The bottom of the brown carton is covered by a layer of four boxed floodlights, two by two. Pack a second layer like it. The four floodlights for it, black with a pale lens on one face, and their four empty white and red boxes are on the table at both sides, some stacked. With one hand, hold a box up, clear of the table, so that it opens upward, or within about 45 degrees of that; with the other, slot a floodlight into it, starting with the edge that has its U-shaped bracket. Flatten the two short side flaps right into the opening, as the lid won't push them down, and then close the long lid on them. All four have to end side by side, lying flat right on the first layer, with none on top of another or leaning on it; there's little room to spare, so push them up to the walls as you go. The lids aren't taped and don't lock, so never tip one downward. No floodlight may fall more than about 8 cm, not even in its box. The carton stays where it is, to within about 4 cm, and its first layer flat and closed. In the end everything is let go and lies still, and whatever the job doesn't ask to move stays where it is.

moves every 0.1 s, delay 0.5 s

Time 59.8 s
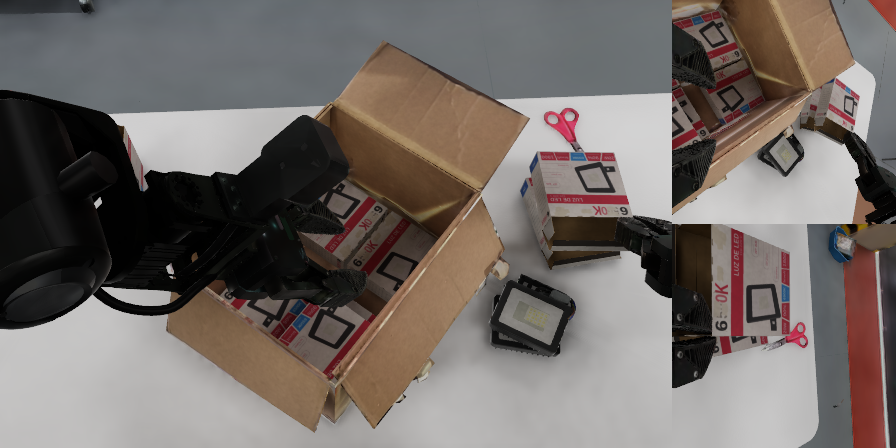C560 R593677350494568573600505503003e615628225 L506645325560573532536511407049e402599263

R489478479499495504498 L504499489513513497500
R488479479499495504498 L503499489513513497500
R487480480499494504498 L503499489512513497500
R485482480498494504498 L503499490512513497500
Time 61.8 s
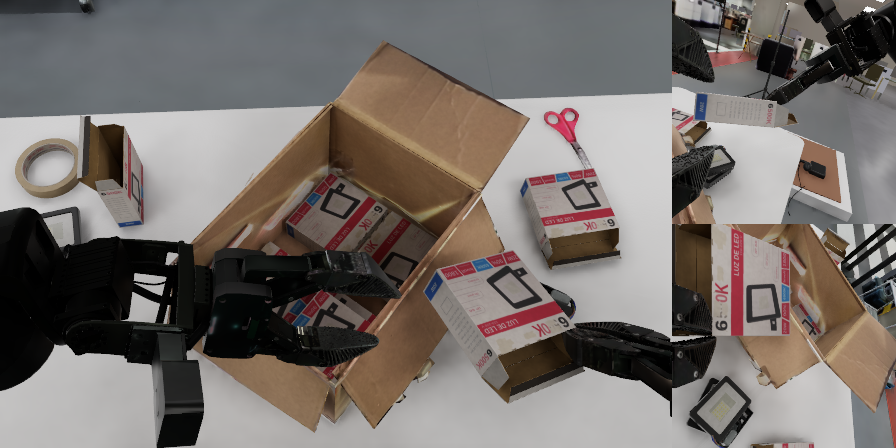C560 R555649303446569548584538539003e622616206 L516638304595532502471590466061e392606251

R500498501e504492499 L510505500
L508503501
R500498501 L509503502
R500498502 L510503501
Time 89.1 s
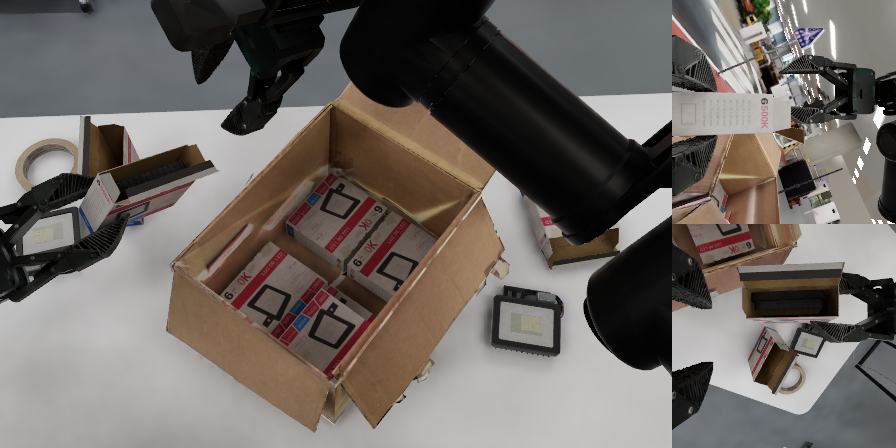C560 R466635364448585509453463580050e556597295 L443648343586497551548537420037e390619238

R474498483e490493501
R484501490
R490503495
R500485494
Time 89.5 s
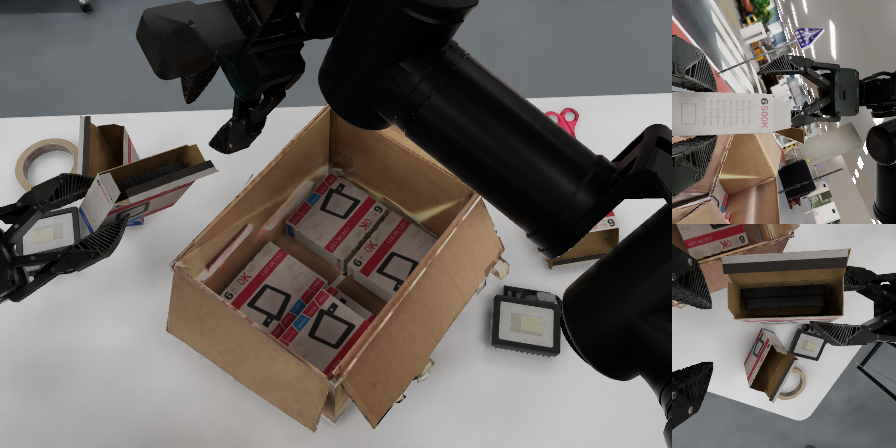C560 R460641362449585509453464580050e552598294 L443648343586497551548537420037e390619238

R504466490
R492464486
R479477482e493485502
R472485476e487486501
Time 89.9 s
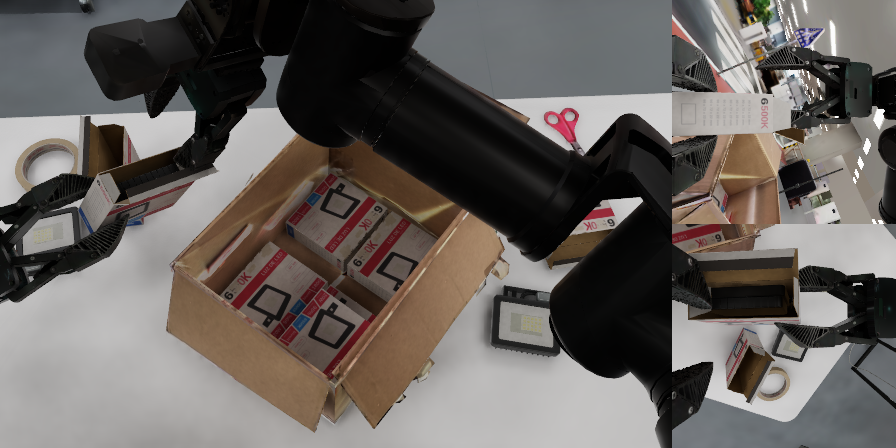C560 R453641357448585508452463580050e550596294 L443648343586497551548537421037e390619238

R483490485
R482490485
R477488482
R470484475
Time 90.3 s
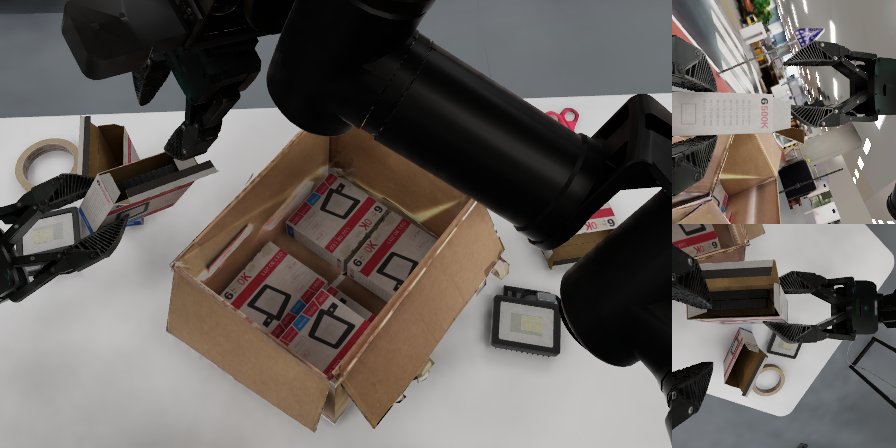C560 R451630352448585508453464581050e550593295 L443648343586497551548537421037e390619238

R482490484
R487507494e493494499
R487522499e492499499
R501523506
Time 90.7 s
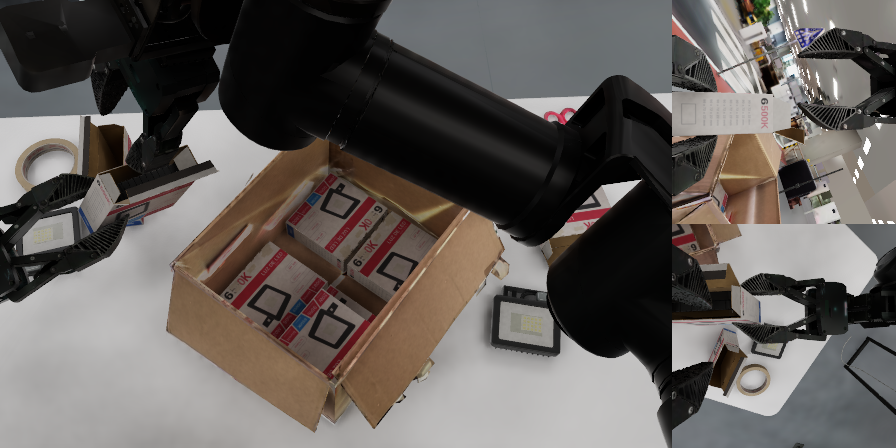C560 R443625345449585508453464581050e546590295 L443648343586497551548537420037e390619238

R514517511
R520517517
R516519516
R508515510
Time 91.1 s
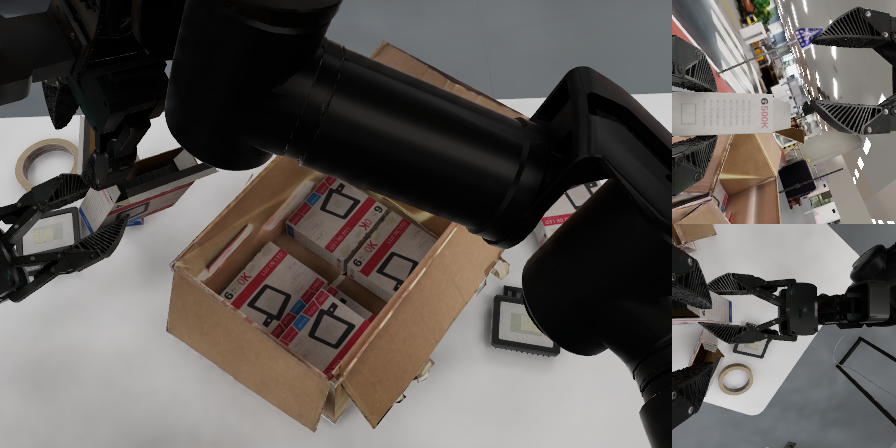C560 R436627342448585509453463580050e543588295 L443648343586497551548537420037e390619238

R502510504e500497500
R513485500e512487503
R528462501
R532470495
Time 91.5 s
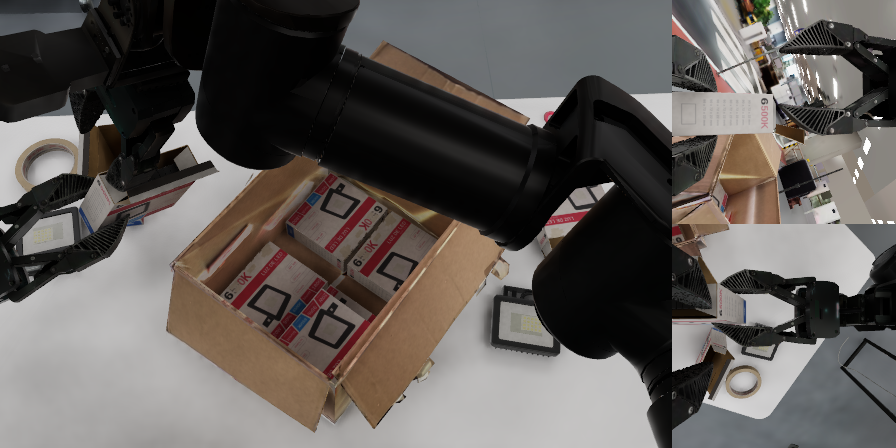C560 R441633347448585508452463579050e545589295 L443648343586497551548537420037e390619238

R526490486
R521502482
R511501490
R507505493
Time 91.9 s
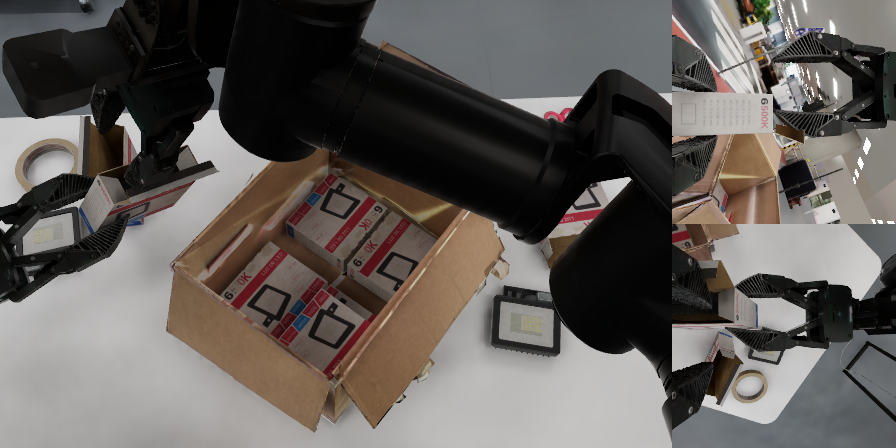C560 R448629348449586508452464580050e550589296 L443648343586497551548537420037e390619238

R508510492
R509511492
R507508494
R505507495
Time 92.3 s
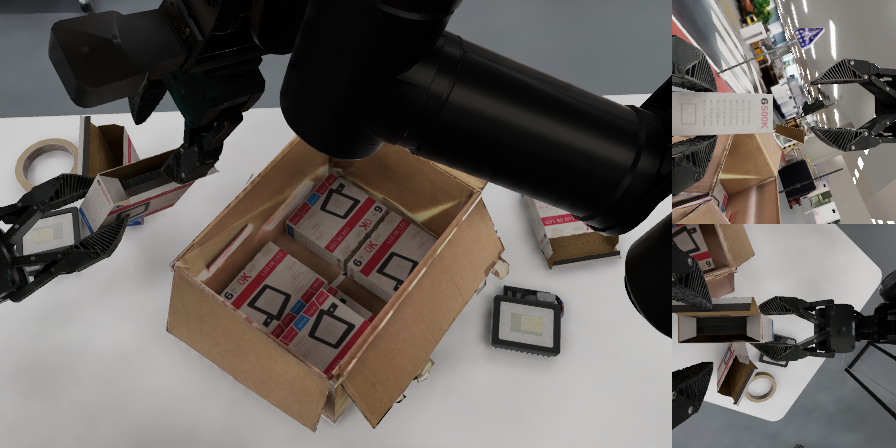C560 R456626344449585509452463580050e561588296 L443648343586497551548537420037e390619238

R504506495
R504506495
R504506496
R505507496
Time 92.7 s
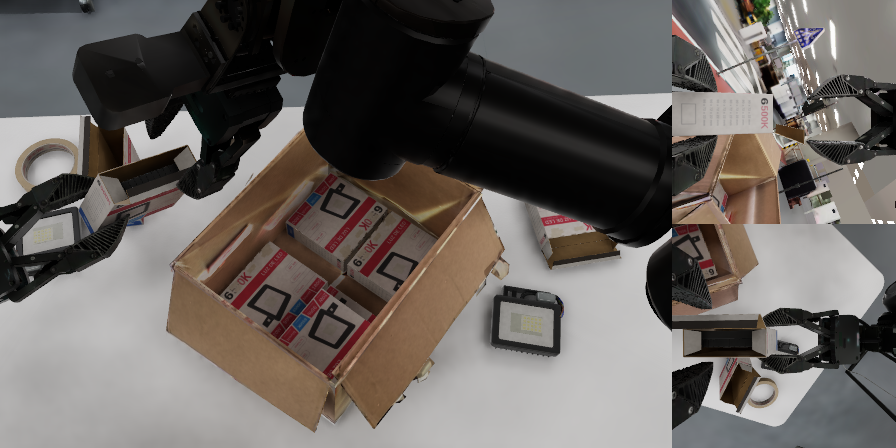C560 R459629341448585509452463580050e565590296 L443648343586497551548537420037e390619238

R503505497
R501503498
R500502499
R500502499
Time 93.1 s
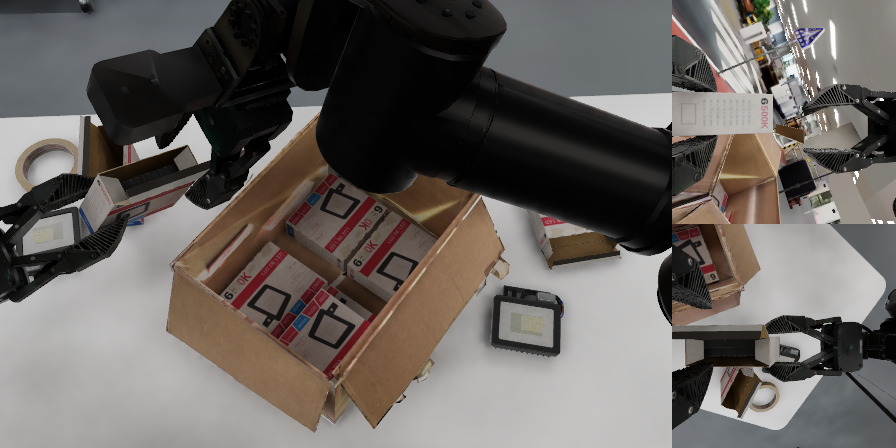C560 R461631340448585509452463580050e567591295 L443648343586497551548537420037e390619238

hold
hold
hold
R497504500
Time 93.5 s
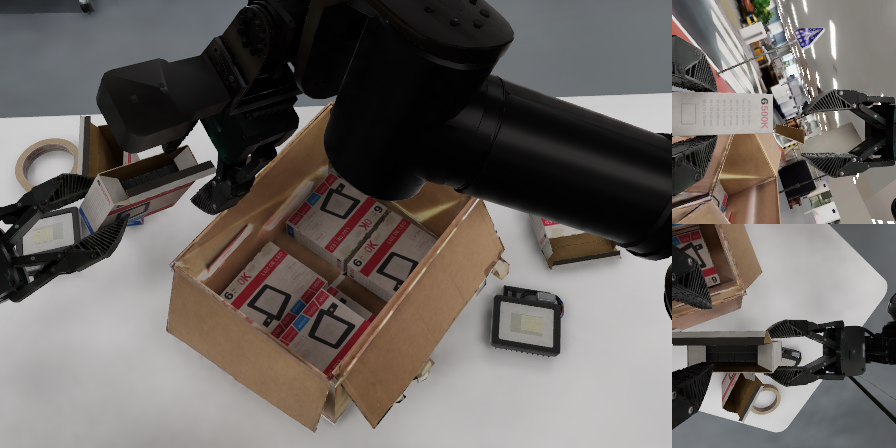C560 R462632339448585508452463580050e568592295 L443648343586497551548537420037e390619238

R495508501
R490515501500500499500
R487519502
R487507508
R489493516
R490485519
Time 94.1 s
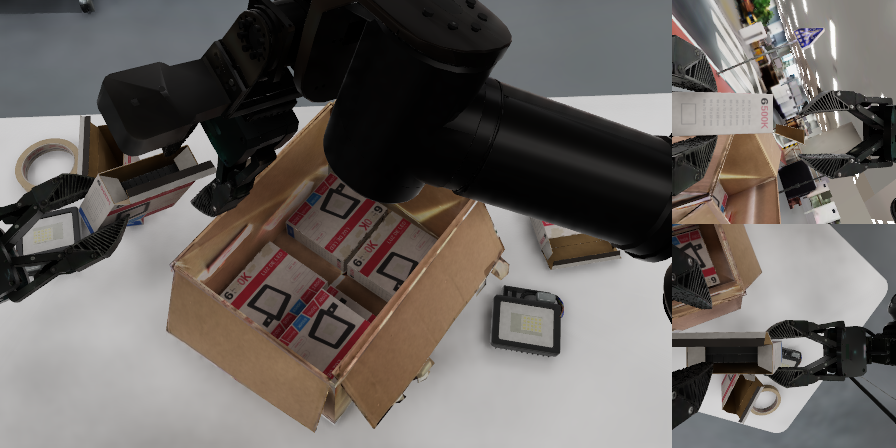C560 R461634340448585509453463580050e567593295 L443648343586497551548537420037e390619238

R490485518
R489491517
R488495515
R490497511
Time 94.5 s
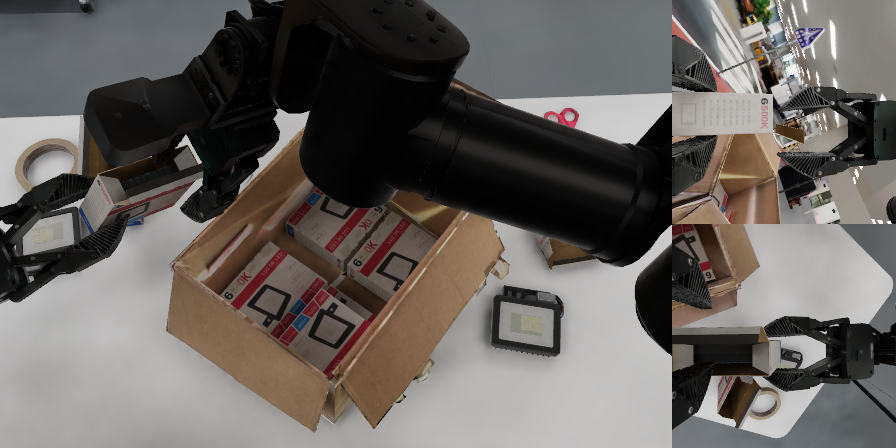C560 R457637343449586508452464580050e562593295 L443648343586497551548537420037e390619238

R492500507
R493503504
R493505502
R493505502
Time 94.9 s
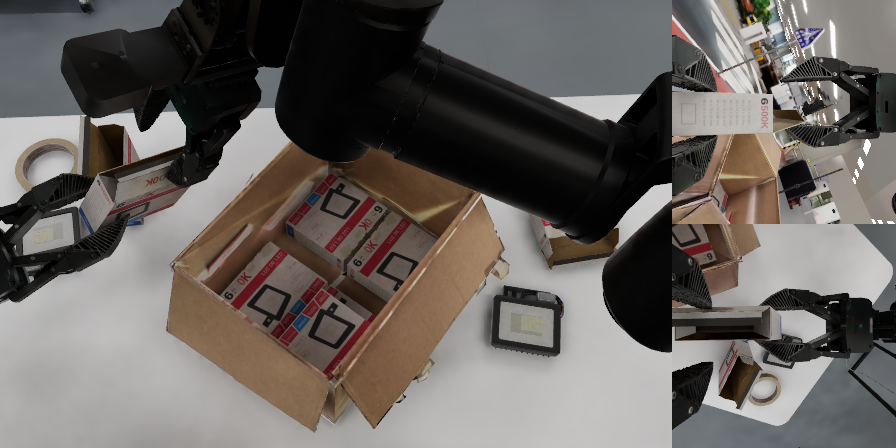C560 R453634350449586508452464580050e556590296 L443648343586497551548537421037e390619238

R495504501
R496504500e497495500
R495505500e497495500
R498502501
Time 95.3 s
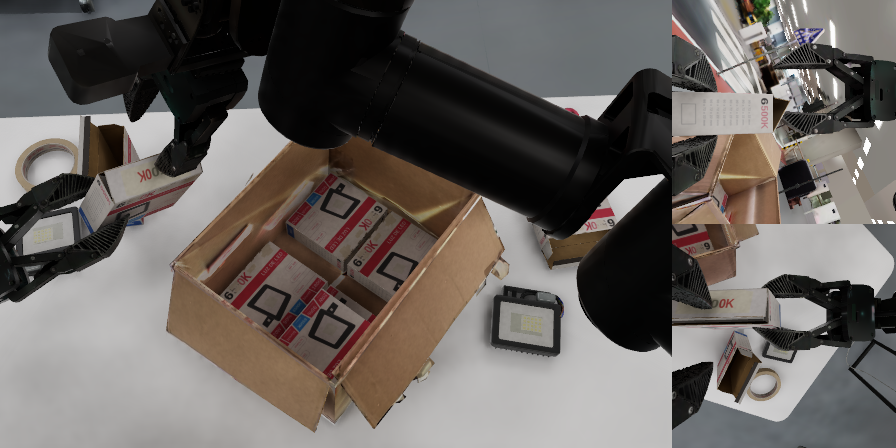C560 R450635352449586509452464580050e552589296 L443648343586497551548537421037e390619238

hold
hold
hold
R502494500
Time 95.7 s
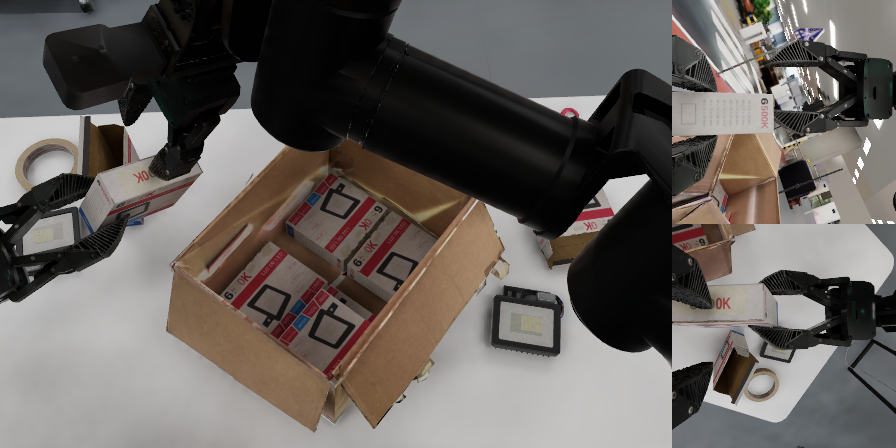C560 R448637352449586508452464580050e550589296 L443648343586497551548537420037e390619238

R506489499
R514479498
R520471497500502501500
R514478499
R519489496499506503500
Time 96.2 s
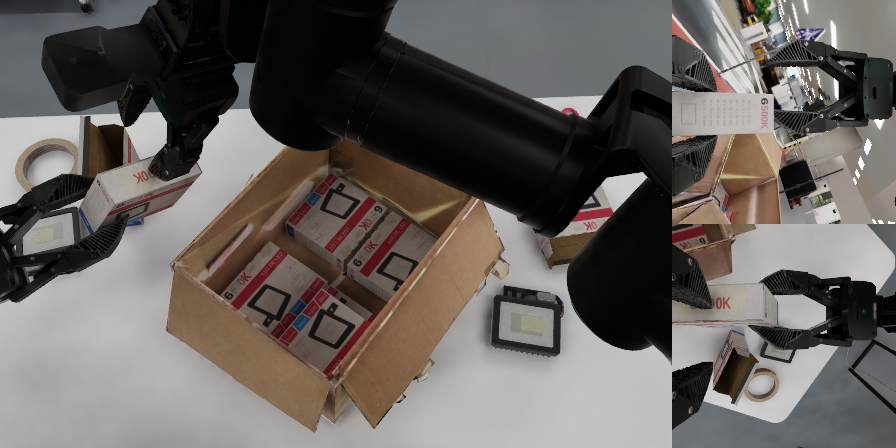C560 R448637352449586508452464580050e551588296 L443648343586497551548537421037e390619238

R529495493497511504500
R523496496498508503500
R522499494498508504500
R529503492497512505500
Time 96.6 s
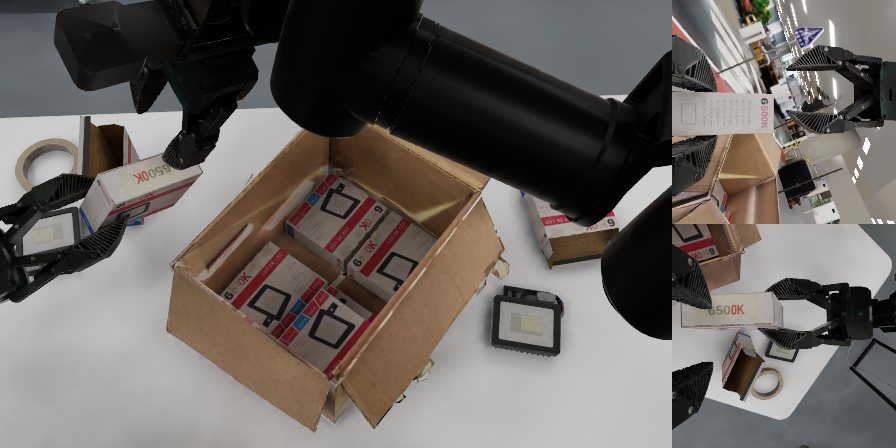C560 R455629351449586509454464581050e558586296 L443648343586497551548537420037e390619238

R527503495497511504500
R525502494497510504500 L501500500
R530502492497513505500 L501499500500501501490
R527502494497511505500 L502499500
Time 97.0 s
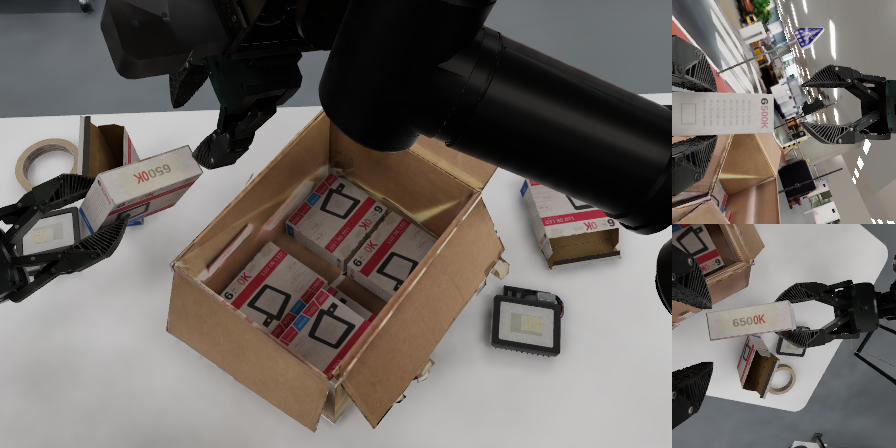C560 R464628350446583514468465588050e568589295 L443648343586497551548537420037e390619238

R526502493497510505492 L507494501501501502490
R531503494497514505492 L513491500502502504490
R526502494498511504494 L512490500502502503490
R524501493498510505500 L518486500503502505490
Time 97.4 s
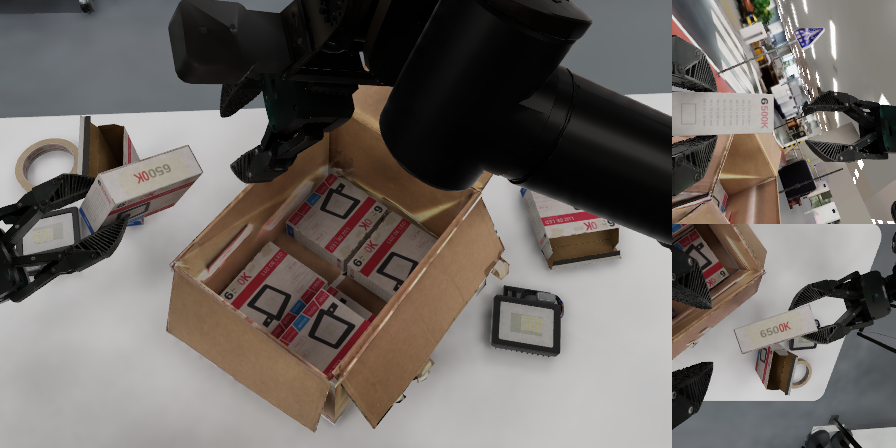C560 R477630348445581520487468594050e578594292 L443648343586498551548537420037e390619238

R529502494497513505500 L527483500504503508490
R527503495497511504500 L527478500504504506490
R524501495497510505500 L527480499504505507490
R527502494497512505500 L530483499505505509490
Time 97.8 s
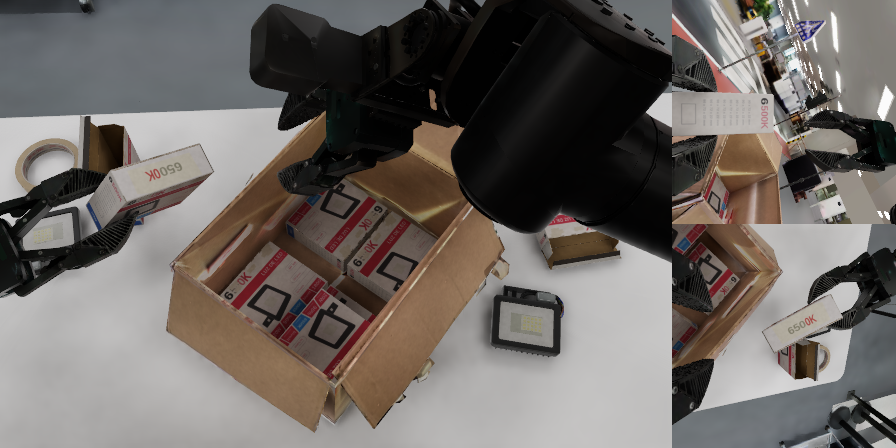C560 R488632346444579526505471596043e587600288 L447645344587500549545540420037e389616238

R528502494497512505500 L532480500506505509490
R528502494497512505500 L533484499506505510490
R531503495497514505500 L534488499506506511490
R528500497498512504500 L529490499505505509490
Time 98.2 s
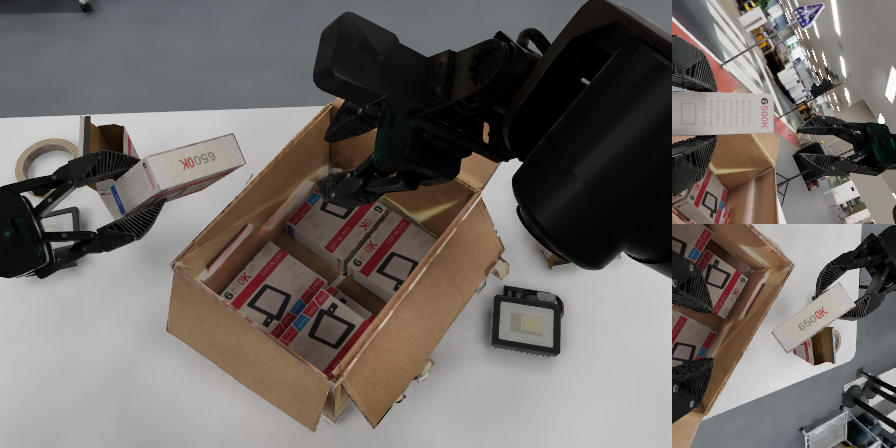C560 R499633344444577532523477595043e592607282 L457640344589509545536548420037e386611239

R531499498497514505495 L530494499506506510490
R532501497497516506495 L533499499507506513490e509498513
R526501499498512504500 L529498498505505509490e508500511
R523501498497511504500e512502486 L529495498506505508490
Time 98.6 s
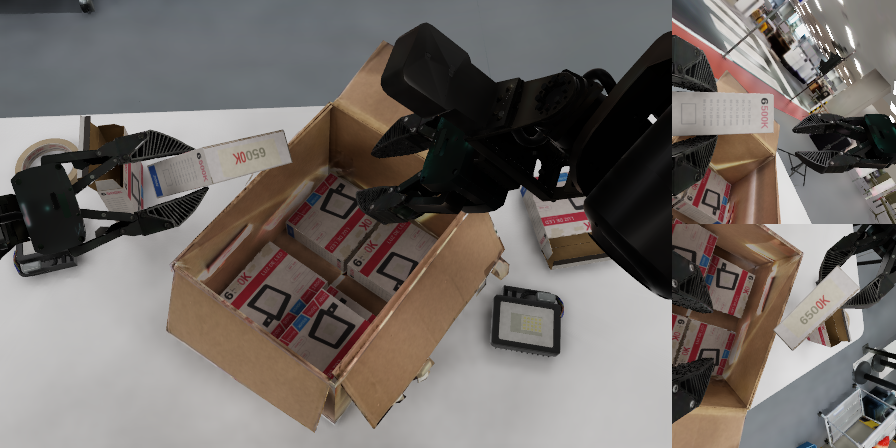C560 R510635341446575538540483590043e598612276 L470635345590520539521558422037e386606242

R525501497496514505500e514501483 L531501500507506513490
R522502499497512504500 L529497497505506509490
R523506499498511503500 L528497498505505509490
R527510498498512504500e528489469 L531503499506506513490
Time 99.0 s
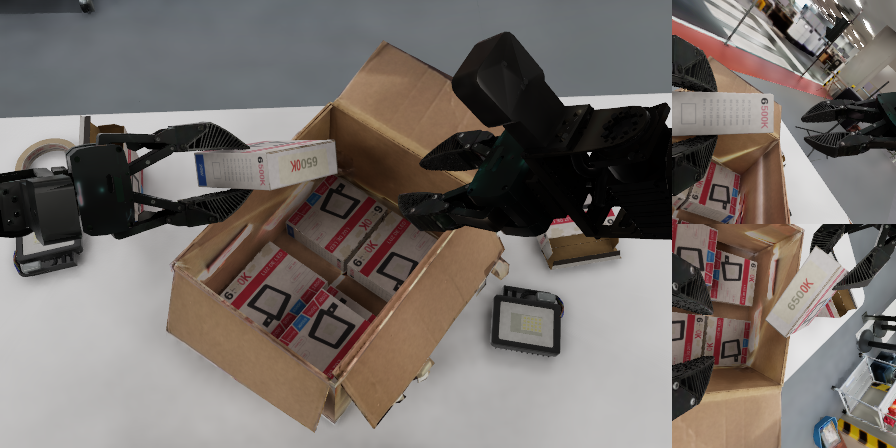C560 R521636340449573545557490581038e605612270 L483634344589531534506566425037e388604248

R524510498499509503500e528482472 L530498497505506510490
R527515498499507500500 L525498499505505509490
R529518500500508500500 L524502500506505511490
R530519500500508501500 L529500498506506510490
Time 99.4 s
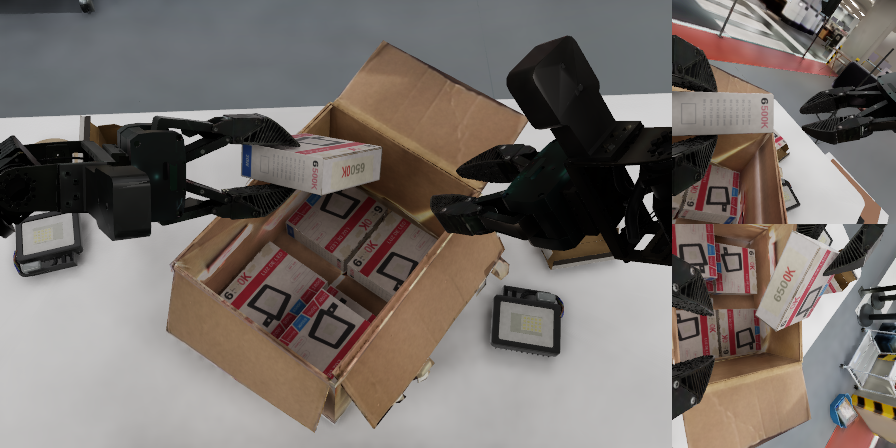C560 R530637339453572551571496570038e611612263 L493635345585543531490571430037e392602254

R528520499500506501494e514494470 L524499499505504508490e517498514
R530521501501506500494e512495471 L519500500504503507490e515499511
R531523500501507499500 L518499500503503507490
R520515499500505500500 L512500500502502505490
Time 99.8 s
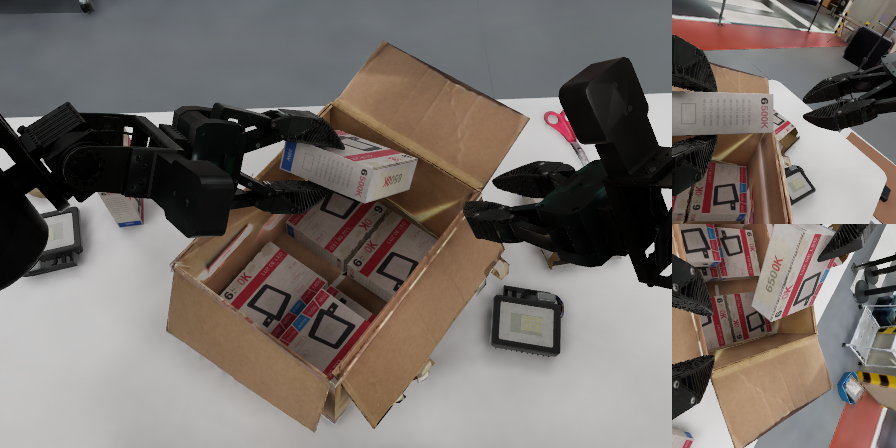C560 R541643340458571556580499560038e620608252 L505635345580554528473573437037e398599261

R518514499500504501500 L505499501
R525517502502505501500 L500502501501500501490
R529522501501506501500 L502501501
R519514500500505501500 L502500501501501501490
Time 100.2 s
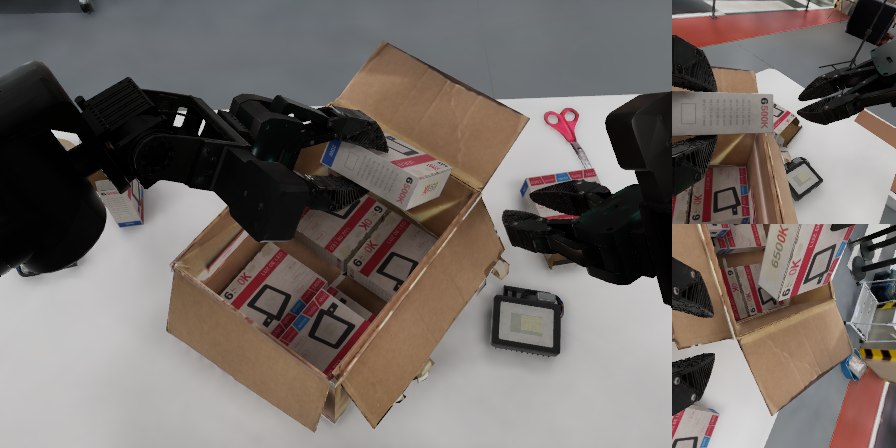C560 R553651341463570561585499552033e625608241 L514636345574562526461572443037e404597266

R520514500501505501500
R525517502502506501500
R529523500500507501500
R520515500500505501500
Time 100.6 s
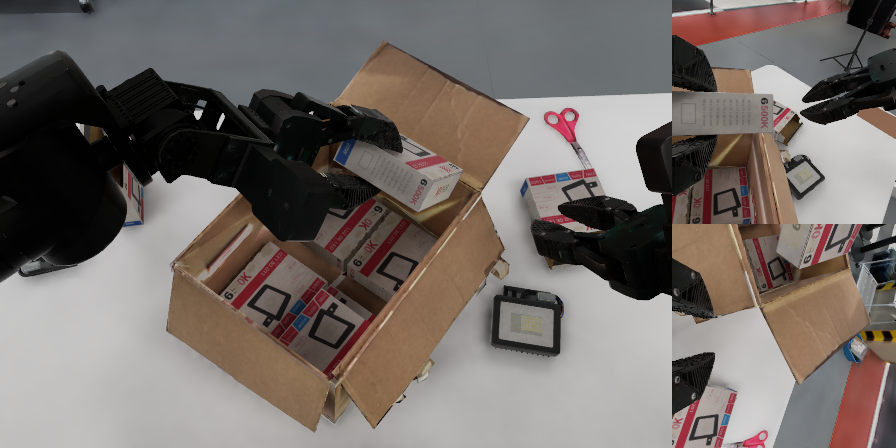C560 R562659342467569564588499547033e625611233 L516636345573562526459572444037e406596268

R520514501500505501495
R525517502501505501495
R530522501501506501500
R520516500501505501500
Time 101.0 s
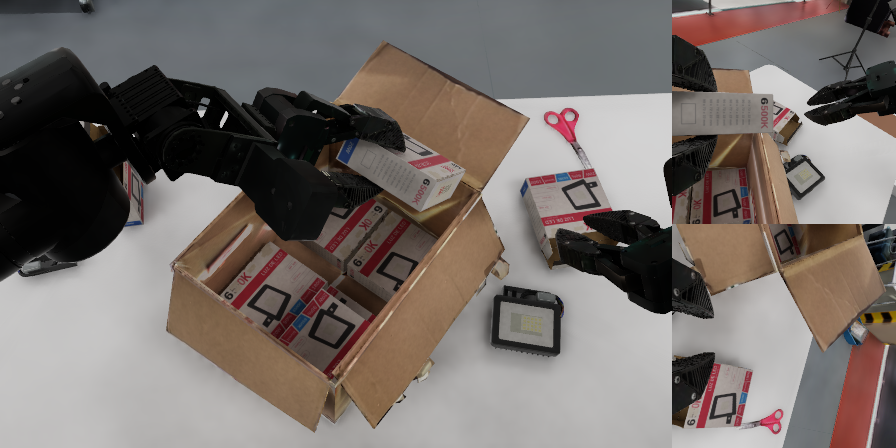C560 R572665343472568568592499540033e625614227 L516636345573563526458572445037e406596268

R520515500501505501500
R526518502501506501500
R529522500500507501500
R519516500500504501500
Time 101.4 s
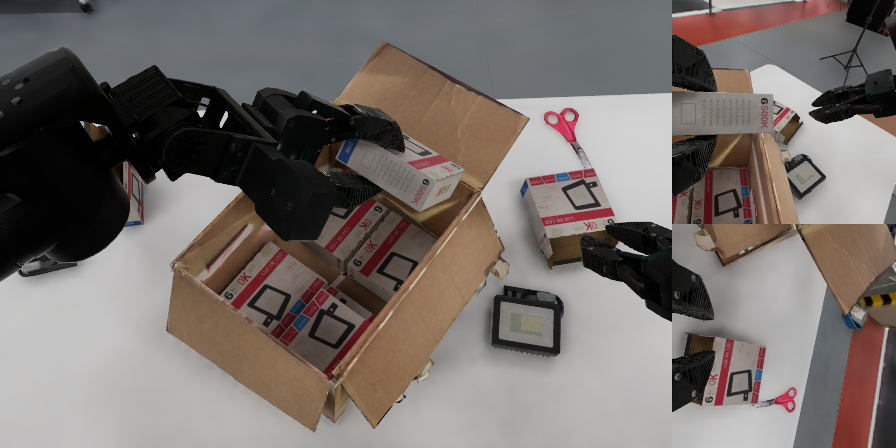C560 R582672344476567570594499533029e624617222 L516636345573563526458572445037e406596268

R516513499500503500500
R516512500501504500500
R513512500500504501500
R510510499
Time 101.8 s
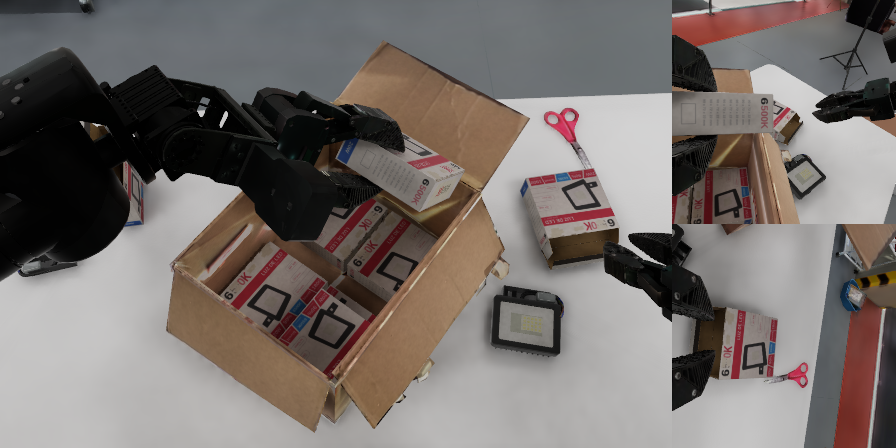C560 R591679345481566573597500525028e622619218 L516636345573563526458572445037e406596268

R509505502501502501500
R508504501
R506505500
R504503500
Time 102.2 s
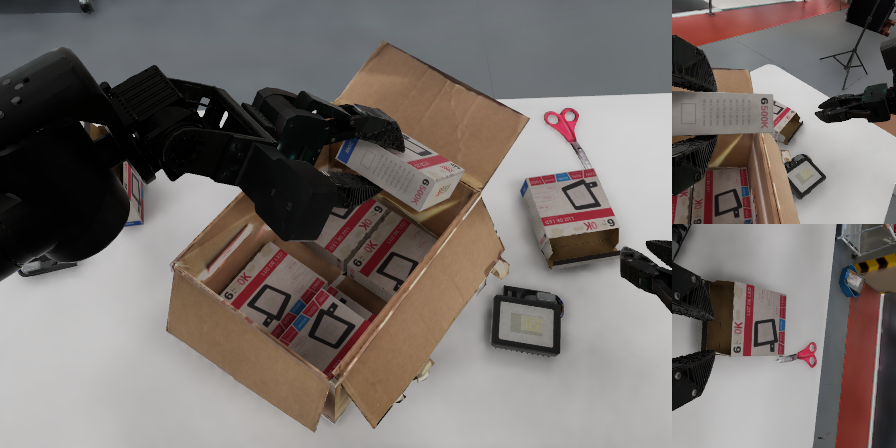C560 R598685345485566574598500521028e621620217 L516636345573563526458572445037e406596268

R504504500500502500500
R505504501
R505504501
R503501501
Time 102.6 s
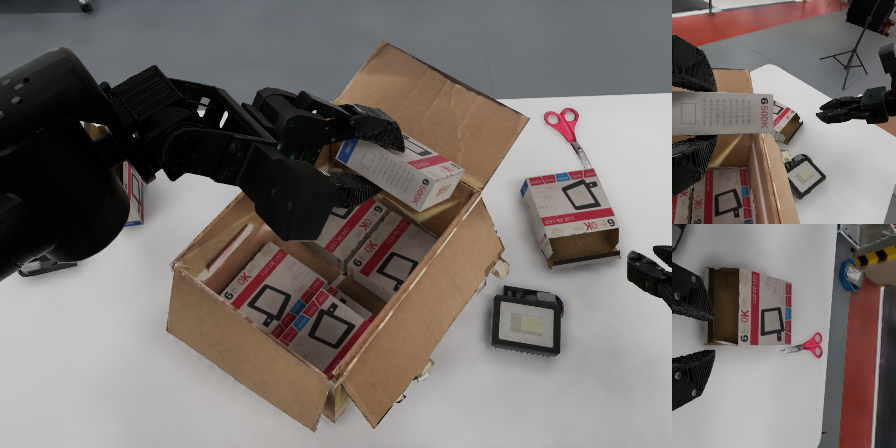C560 R601686345485565575598500519028e621621216 L516636345573563526458572445037e406596268

hold
hold
hold
hold
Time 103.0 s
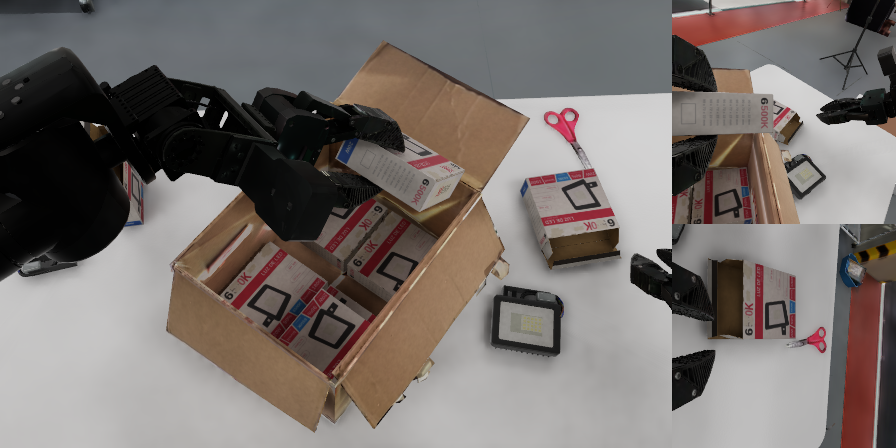C560 R603688345487565575598500517028e620622216 L516636345573563526458572445037e406596268

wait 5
L501507500
L502513501
L504526500
L505535501
L504532499
L504531500
L506534501
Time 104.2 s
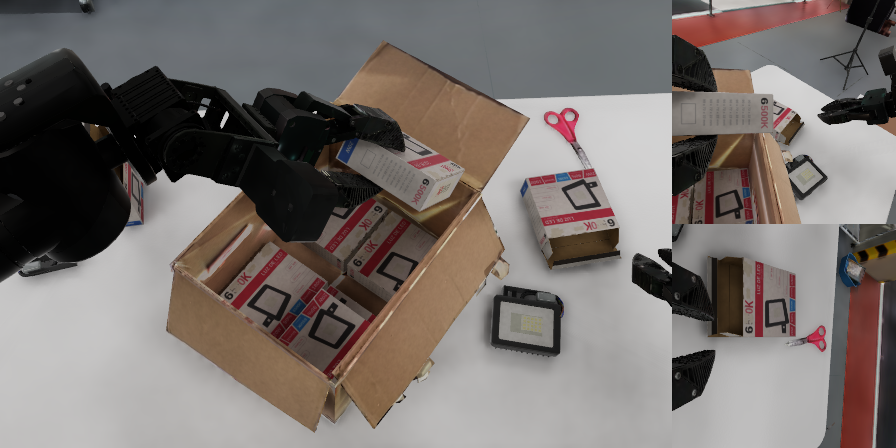C560 R603688345487565575598500517028e620622216 L516637346573563527458572445037e407597268

L505535500
L504535500
L504535501
L503526499
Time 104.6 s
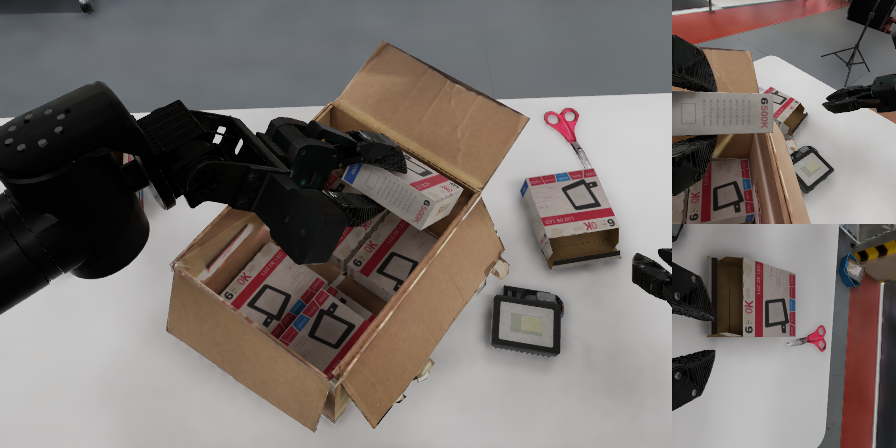C560 R603688345487565575598500517028e620622216 L518649347573562527458573446037e410602268

L502522499
L503522501
L503527497
L503526496e509515496
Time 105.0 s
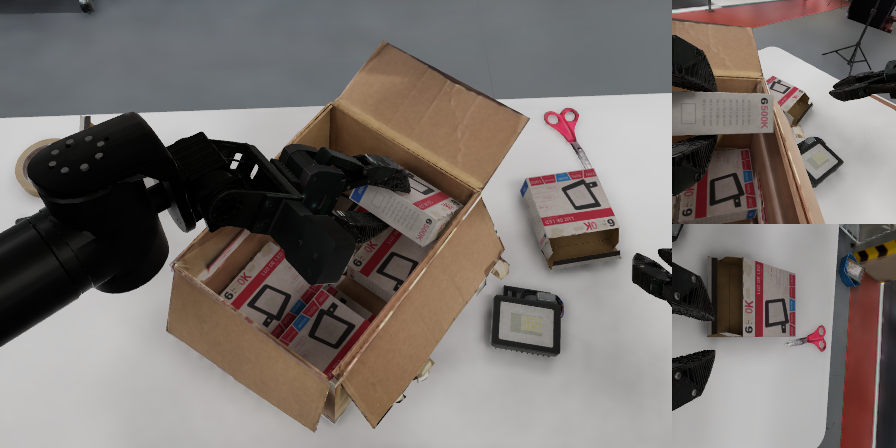C560 R603688345487565575598500517028e620622216 L520663347573563527458573446037e414606269

L503524496e509514496
L504522496
L503514498499499500514
L503508497
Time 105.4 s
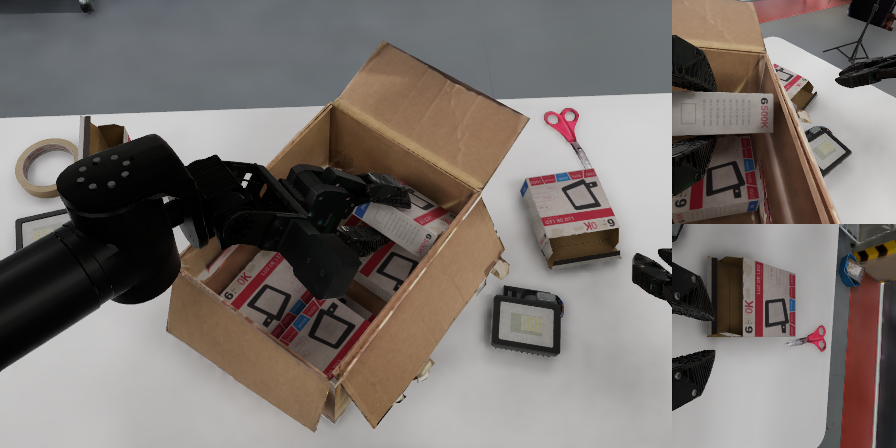C560 R603688345487565575598500517028e620622216 L521671348573563527458572445037e418610269

L503503498500500500521
L502503497500500500515
L501505496499499501527
L500506495499499502521
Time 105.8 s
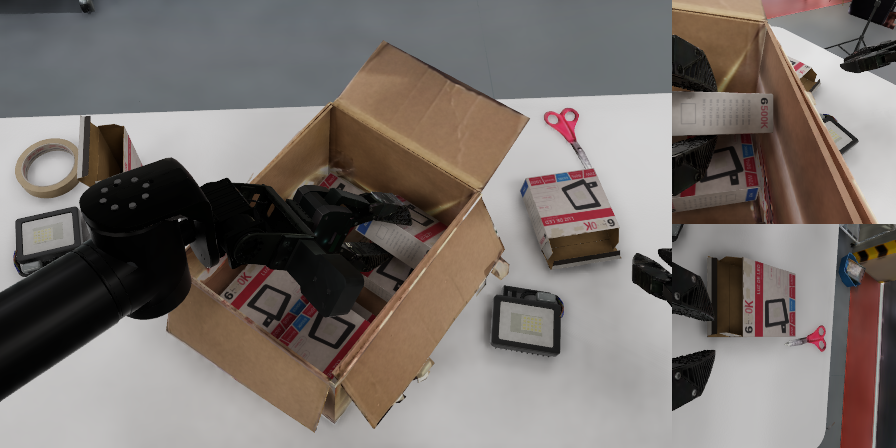C560 R603688345487565575598500517028e620622216 L522679347573563527458572445038e420614268

L495510491496498506515
L491513487494496510506
L492507485496498506500
L492502484
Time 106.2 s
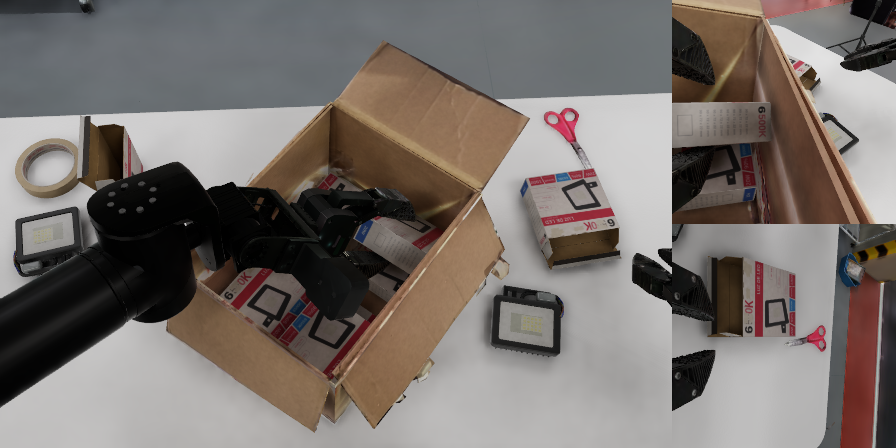C560 R603688345487565575598500517028e620622216 L524679347573563528458572445062e421614268

L490507489495500504500
L494511490492500507500
L500509497490500508500
L501510502488499510500
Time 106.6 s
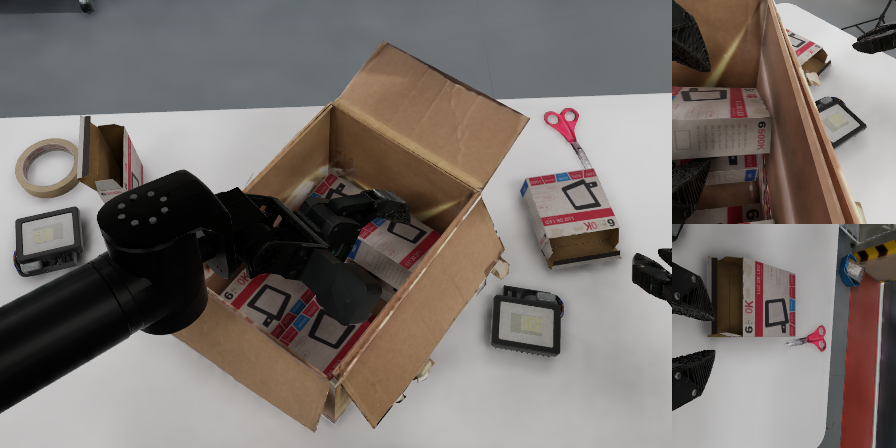C560 R603688345487565575598500517028e620622216 L521682343566571527454565440078e419614268

L504506508493499506500
L507503511
L507503510
L509502511
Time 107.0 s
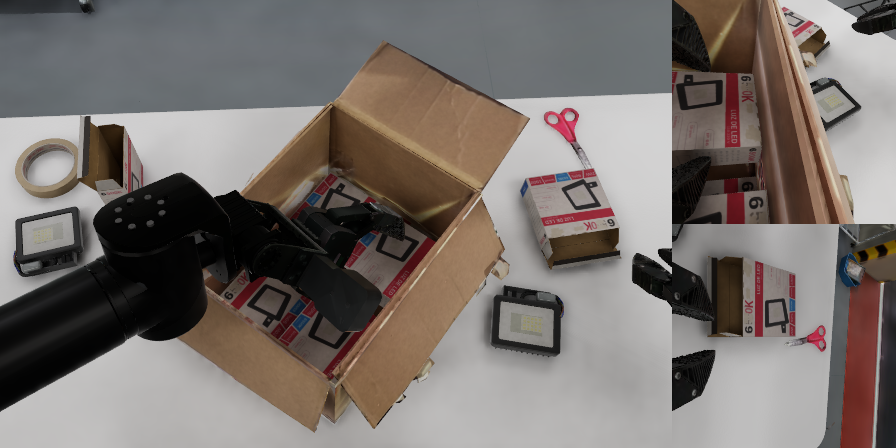C560 R603688345487565575598500517028e620622216 L519686339560578518449554433078e420613269

L509501511
L509501511
L497488503499500501494
L484475495499500500494
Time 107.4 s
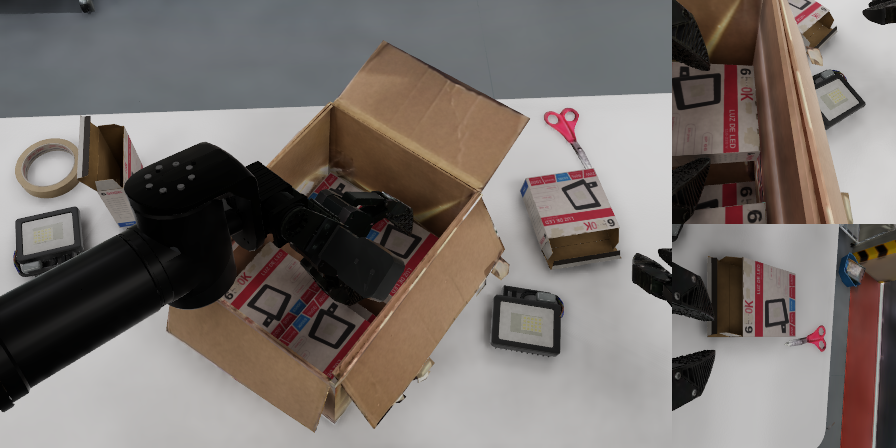C560 R603688345487565575598500517028e620622216 L521687342556582514447548430080e429611272

L479463494500500500489
L482460492500500500491
L487451493501500499486
L487448495500500500490
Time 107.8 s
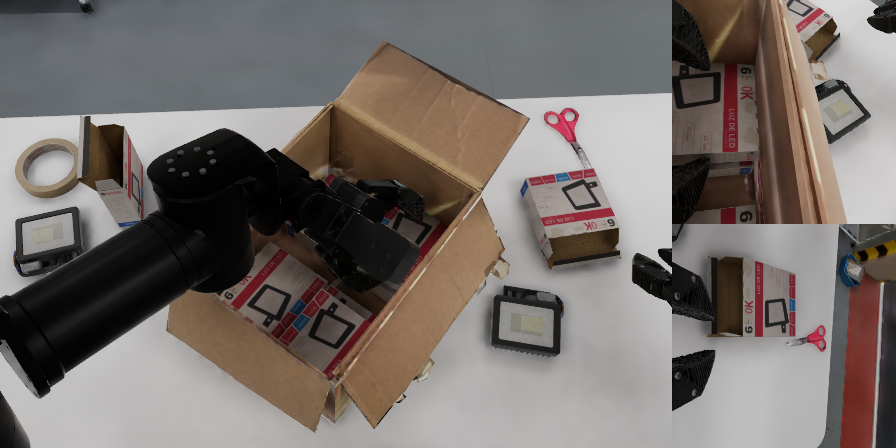C560 R603688345487565575598500517028e620622216 L524686345555583513446547430079e432609274

L490447496500501500484
L491448497501501500488e486486499
L492464498500500500492e490493498
L496478499
